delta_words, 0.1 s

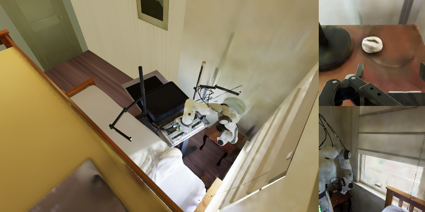R 886 1914 1060, 61 58 55, 66 1 -75, 85. Camera 1741, 0 78 63, 100 0 0

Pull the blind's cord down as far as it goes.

R left 33 up 49 near 42 tipaway 1 cw 5 tipright 1 open 2
